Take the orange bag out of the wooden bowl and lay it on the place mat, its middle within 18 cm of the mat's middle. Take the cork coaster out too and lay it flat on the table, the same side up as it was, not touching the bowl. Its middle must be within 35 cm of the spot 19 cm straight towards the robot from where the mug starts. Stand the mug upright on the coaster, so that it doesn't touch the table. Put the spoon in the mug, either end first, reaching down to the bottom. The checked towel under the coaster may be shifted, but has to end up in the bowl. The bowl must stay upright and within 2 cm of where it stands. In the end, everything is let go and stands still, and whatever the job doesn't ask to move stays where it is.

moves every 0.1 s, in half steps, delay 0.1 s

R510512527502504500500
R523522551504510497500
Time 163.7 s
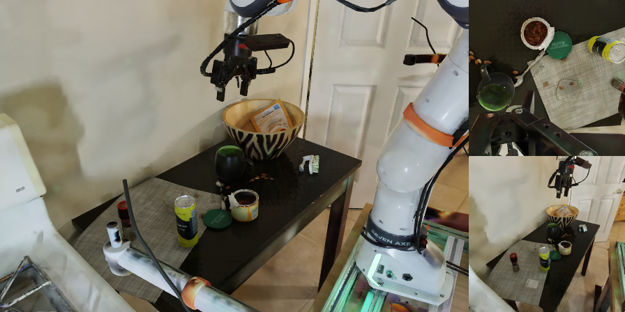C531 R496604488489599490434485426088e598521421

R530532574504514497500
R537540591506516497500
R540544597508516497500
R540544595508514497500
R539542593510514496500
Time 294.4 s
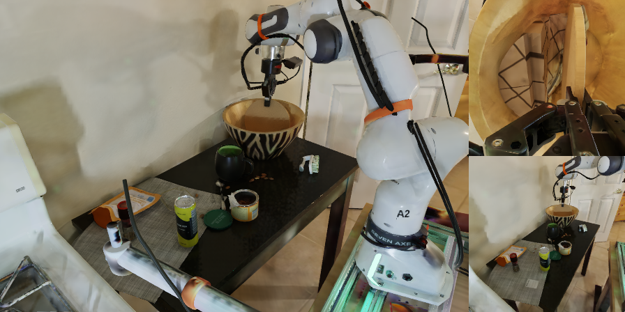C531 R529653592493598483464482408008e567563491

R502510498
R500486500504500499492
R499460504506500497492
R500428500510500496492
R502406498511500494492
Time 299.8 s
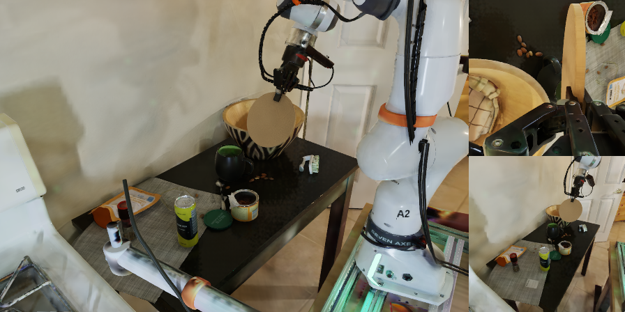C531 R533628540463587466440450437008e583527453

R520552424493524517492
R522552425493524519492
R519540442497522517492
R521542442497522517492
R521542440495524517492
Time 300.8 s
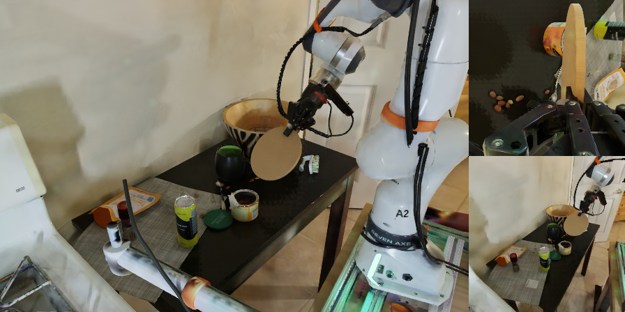C531 R539646515442572462438430463008e588524446

R515554467500518512492
R513564478503514508492
R512574488505510505492
R510584500504508501492
R508590509504506501492
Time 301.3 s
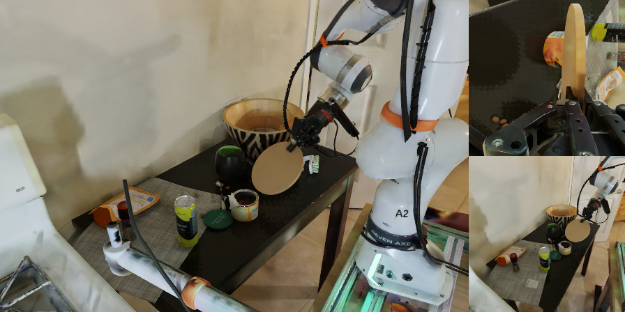C531 R540655507435567464440426470008e588525447

R506582513506506501492
R505570515506504499492
R512566522506504499517
R521566529506504499517
R526572536506502499525
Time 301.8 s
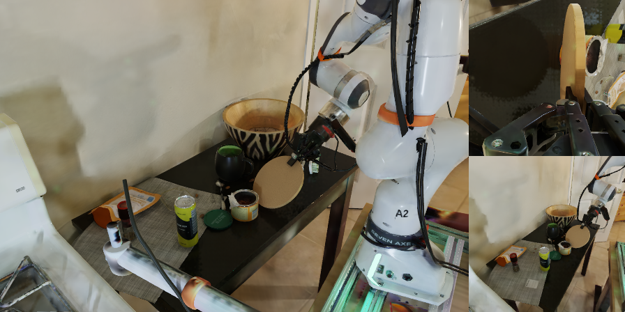C531 R542667506435567464440426471013e585528456

R533580539506504499517
R534588537506504499517
R532592535506504499509
R527594530506502499516
R521588527506502499509
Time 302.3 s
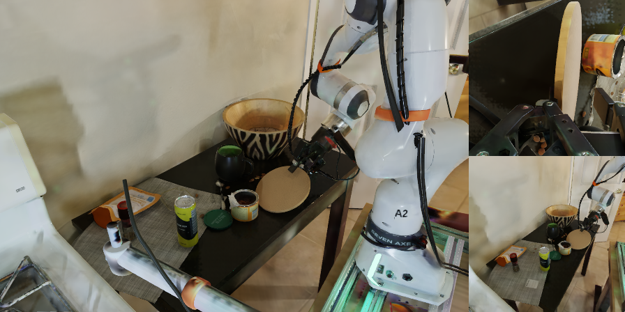C531 R545678509434567465440426471044e583534466

R516576526506502499507
R521556529506504499500
R528536532506504499500
R532524533506504499500
R527514530506504499500
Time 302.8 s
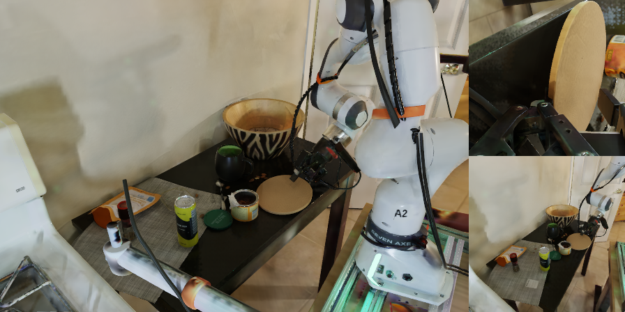C531 R548687510434567464440425471052e581539474

R527512526506502499500
R528512522
R530512519
R531512517
R533512515
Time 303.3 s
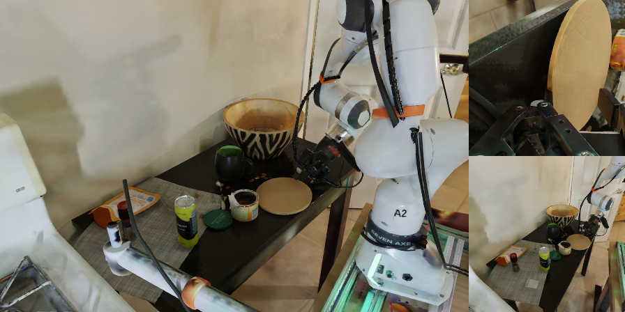C531 R550688513434567467439426471052e582540475

R528510512
R522510511
R517508507
R515508506
R515508504
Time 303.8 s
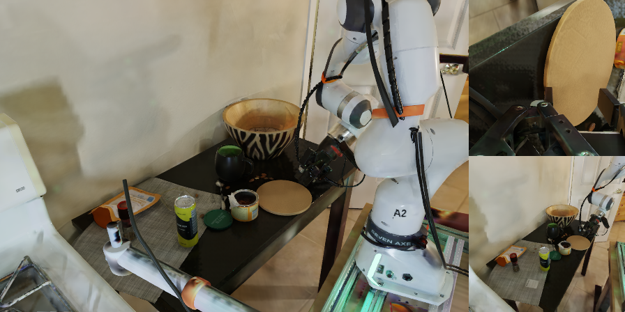C531 R552688515434568467439426470052e583541476

R515508504
R515508504
R511506504
R507502503
hold
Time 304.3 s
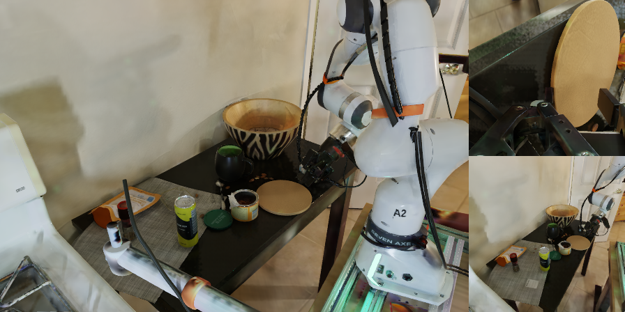C531 R554689515434568467439427470052e583541477

hold
R496498499
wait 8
R507466503
R513432508
R497412517501504494500
R476400524504510487500
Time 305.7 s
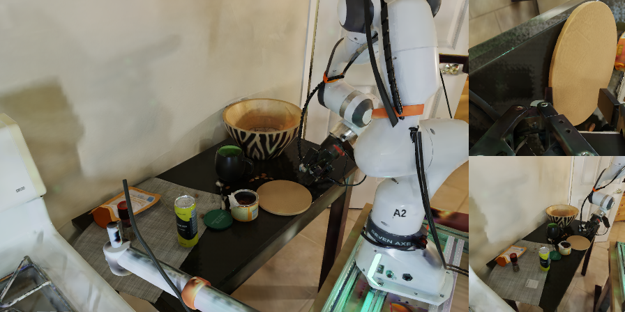C531 R554687516435568466440426468052e583540475

R445414521505512481500
R425434512506512477500
R416456510508514472500
R438476504506512477500
R438480508506514477493
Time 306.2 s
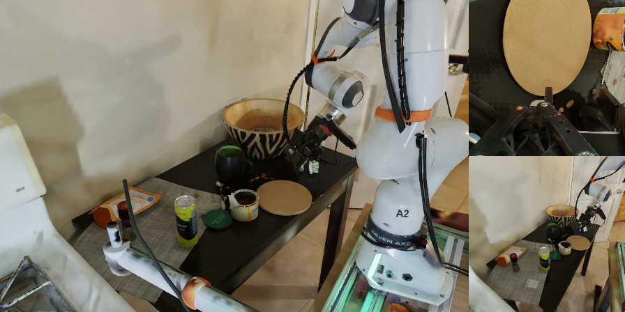C531 R543673521440574471433433469052e581532464

R439480514508516476493
R430478519510516476495
R444480515509514480500
R437478514509514478500
R438478518508514476500
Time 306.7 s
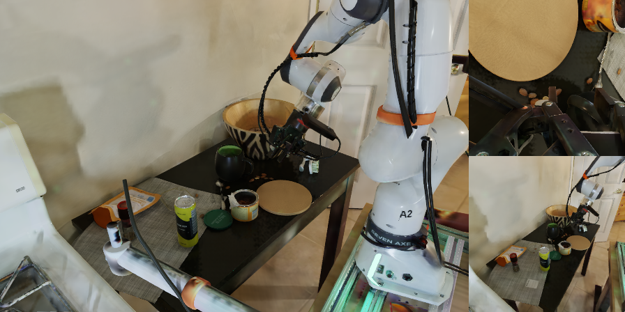C531 R529670523447582476424442470045e577530458

R429476524508516474500
R441478524509514480500
R435478527509514480494
R432478529509514480494
R424476533511516478500
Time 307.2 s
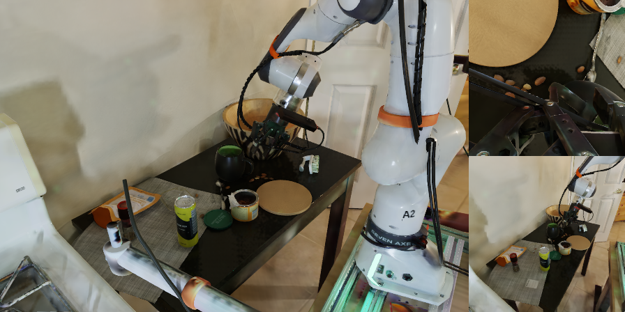C531 R516667525457588482416453472041e574529454

R436482529509514482500
R430482528509514480500
R428486530509516480500
R421486535511516478500
R431492534509514482500
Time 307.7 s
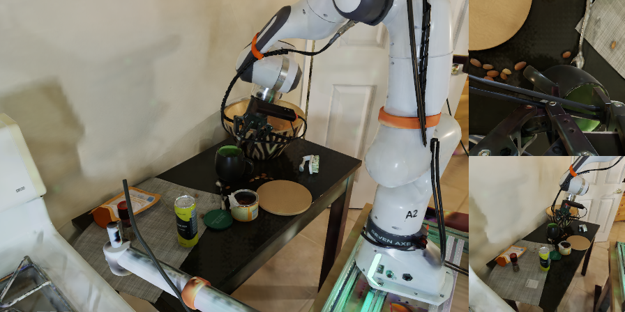C531 R504661527467594488410465475039e570529452

R434498533508512485495
R447502533506512487495
R453502536506512487500
R459502533506512489500
R464504528504510489500
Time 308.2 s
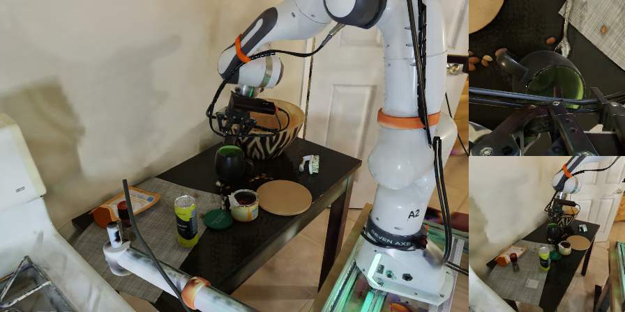C531 R493659530475596493406474477034e566531453

R471504523503508491500
R477504520503508491500
R479504518501508492500
R480502515501506492500
R480502515501506494500
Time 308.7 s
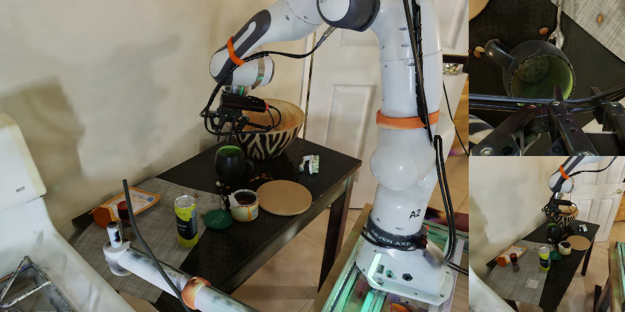C531 R488658532478598496405478479034e563532453

R484504513499506494500
R490506512499506494500
R495506509499504496500
R497506509
R499506508
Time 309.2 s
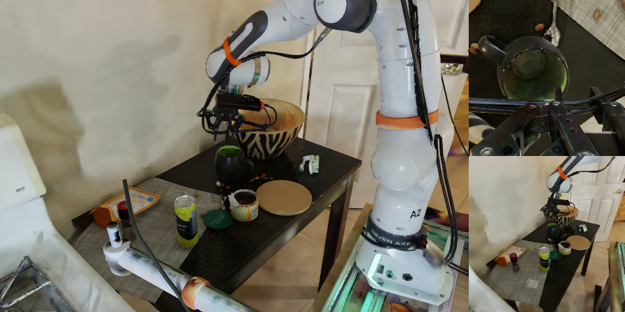C531 R485657533480598497404479480034e561533454

R499506508
R499506506
R499506504
hold
hold
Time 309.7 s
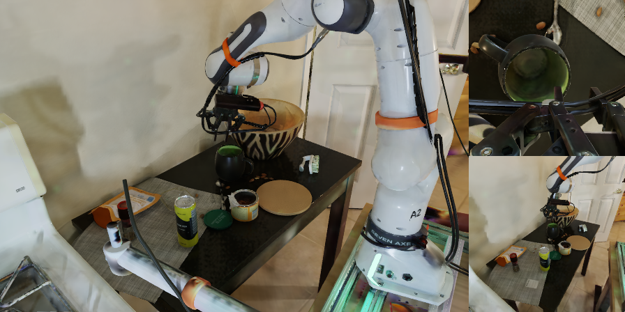C531 R485658534481598497404480481034e560534454

hold
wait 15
R499522494
R494548491
R492568489
R484584490
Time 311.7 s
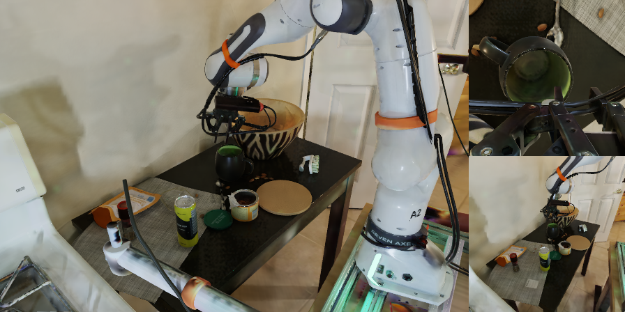C531 R486660533482598496404481482034e559535455

R477586498
R474586500
R476564504503502506500
R477544508503500506500
R480524511503500508466
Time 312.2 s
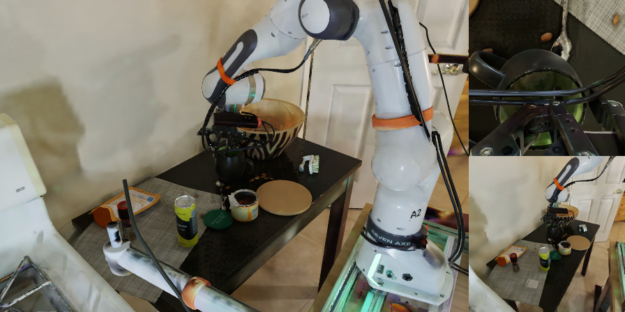C531 R485673530484599495403483482034e555539458

R478512514503500508466
R480508513503500508470
R482510513503500508479
R487514510503500506489
R487512510503500506493
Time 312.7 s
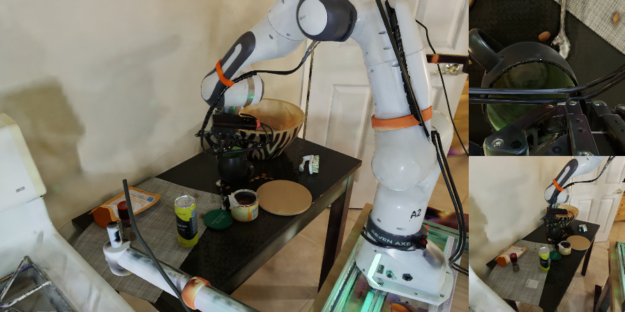C531 R484674531483598495403483482007e554540459

R487512510503498506493
R489512508503498504493
R493514507
R493514505
R493514505
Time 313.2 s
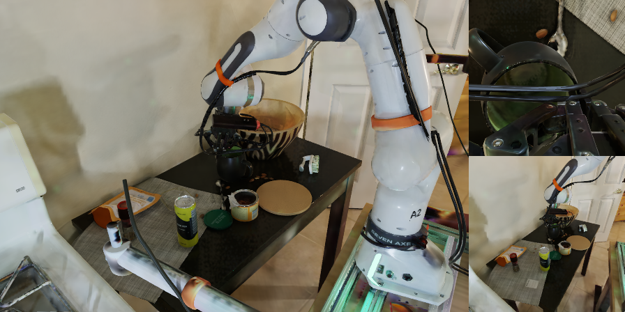C531 R484674531482598496403481482007e554540459

R493514505
R492494503
R492474501
R487448496
R484424488
R486426486
R495436485
R506452485
R512464488
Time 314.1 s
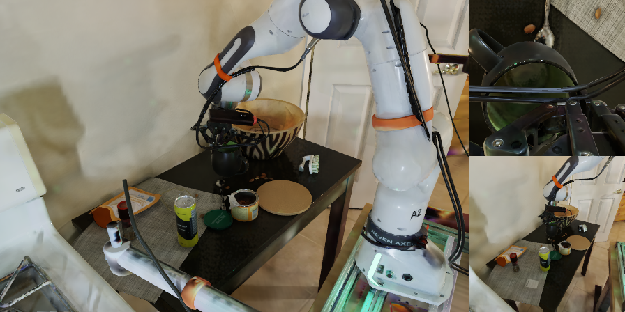C531 R480668531479598497404479480007e555538457

R515470490497504494493
R515472490497504494493
R513472490
R509478492
R505486493
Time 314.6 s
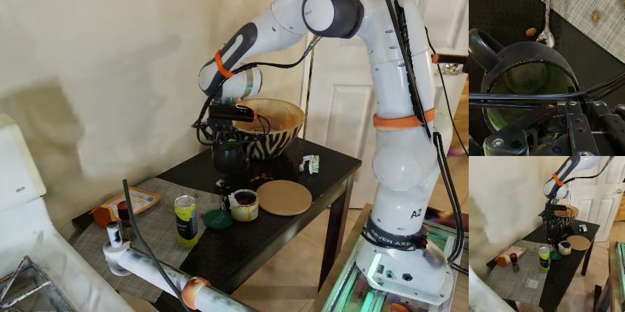C531 R481665530481598496404480482007e556537456

R503498495
R501504496
R502508500
R500506502
R499504504
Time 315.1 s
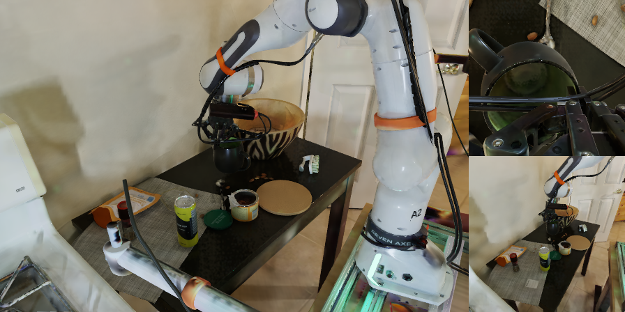C531 R482664529481598496403481482007e557536455

R497502507
R495502505
R495502505
R495502505
R495502505
R495502505
R495502505
R495502505
R495502505
R497502505
R497502505
R498502502
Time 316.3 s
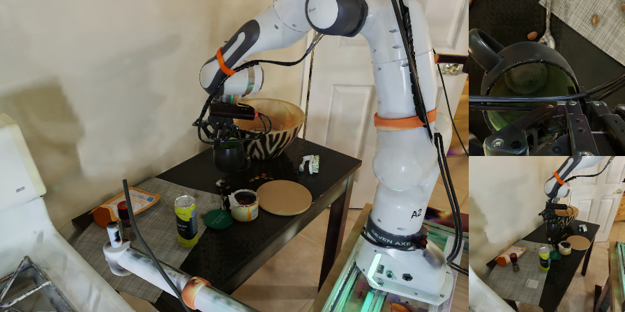C531 R482664529481598496403481482007e557536455

R498504502
hold
hold
hold
hold
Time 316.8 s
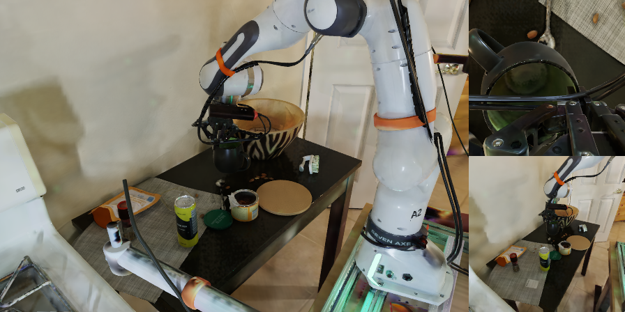C531 R481664530481598496403481482007e557536455

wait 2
R526498484
R551498467
R573498454
R594492440
R602484433
R604480428
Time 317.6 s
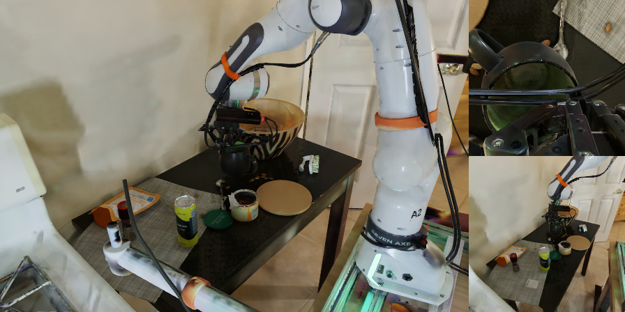C531 R488667526483598496403482482007e559534453

R605478426
R605480424
R603480426
R602480427
R602480427
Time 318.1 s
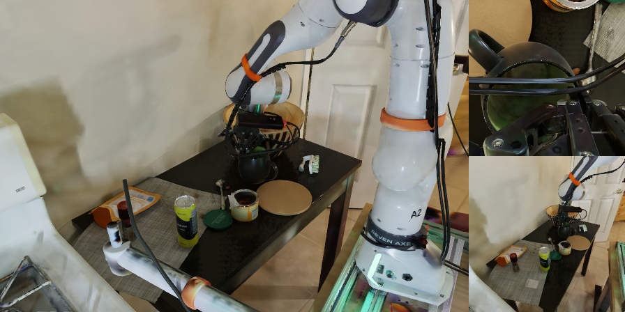C531 R504666517483599496403483482007e569528446

R600482429501500506493
R596486432501500506493
R587490437501500506493
R578492443
R559492454
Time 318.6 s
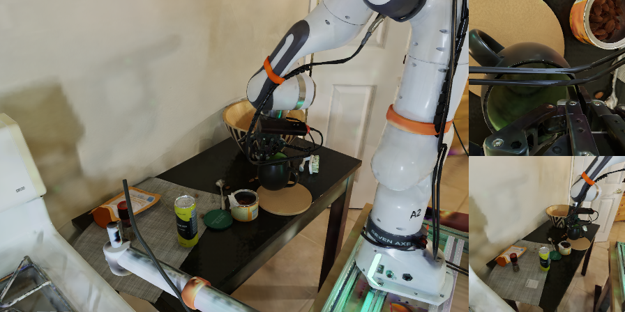C531 R519667507483599496403483482007e579524439

R543500467
R529508477
R520514485
R514516488
R511518490
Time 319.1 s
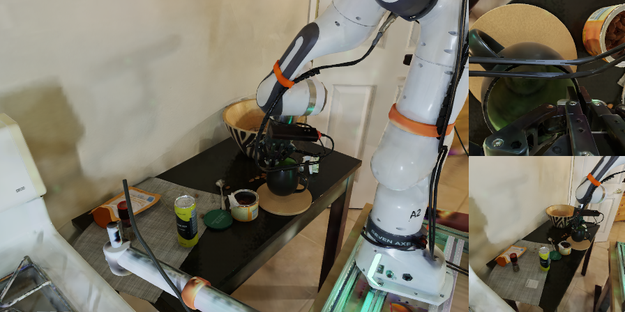C531 R525668503482598496403482482007e582523437

R509520492
R507518493
R507518493
R505518493
R505514493500500502526
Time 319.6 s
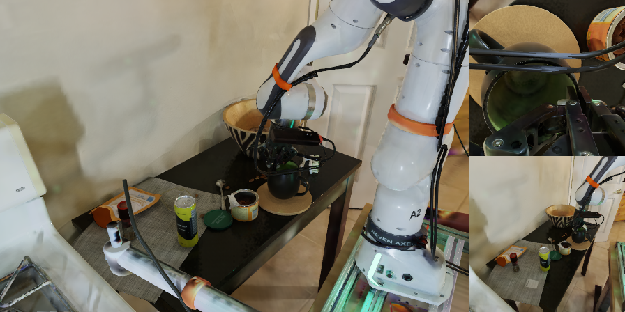C531 R526671502482598496404481482007e581523438

R505510493500500502526
R505510493500500500525
R507512491500500500516
R507512491498500500507
R509512490
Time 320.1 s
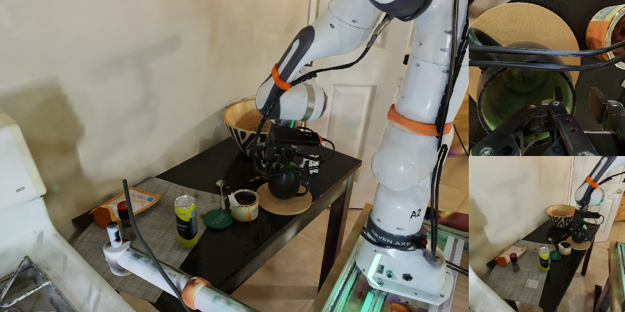C531 R525671503481598497404481481034e580523438

R509512490
R507508493
R506504497
hold
hold
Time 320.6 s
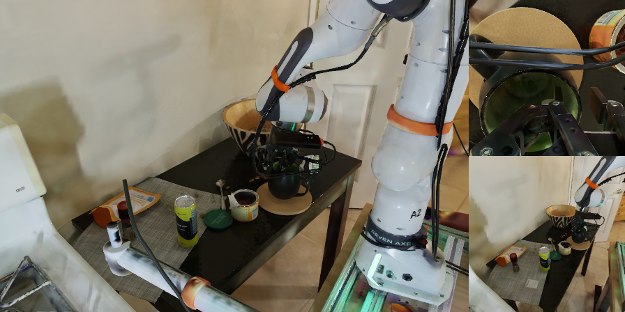C531 R526673502481598496404481481034e580523439

hold
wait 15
R506464501
R512430502
R500416500500502498500
R489414494499504494500
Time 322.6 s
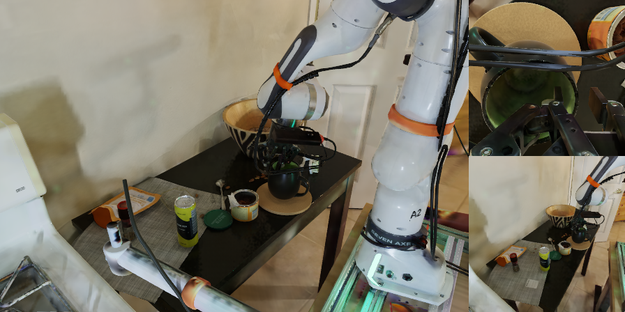C531 R526669503480598497404480480034e582523437

R462446488498506490500
R439478488497508484500
R431504489497508482500
R424528494497508480500
R421546499496508478500
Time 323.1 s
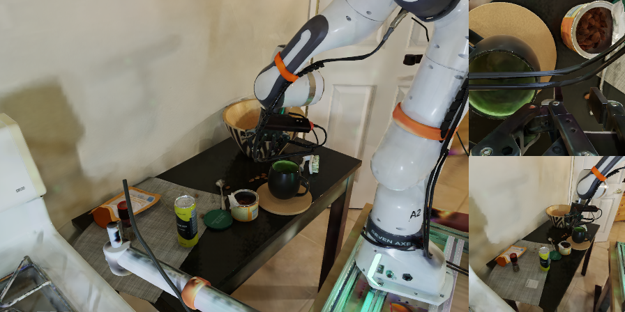C531 R517659501482598500403483482034e586522432

R425552502496506478500
R422564505497506480500
R422570505497506480500
R424570506497506482500
R440562506497506484500
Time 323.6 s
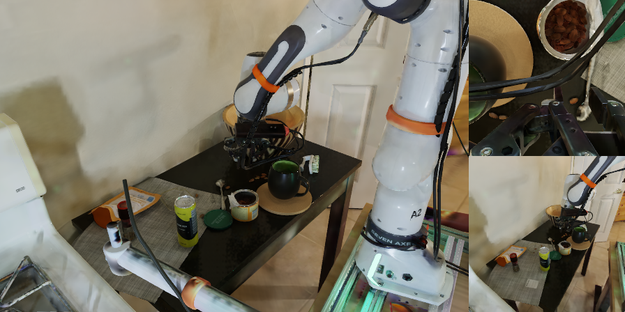C531 R503665500490599500402490484034e575524439

R448558506498506486500
R459552507498506488500
R462546504500504488500
R466542504500504488500
R472538501500504490500
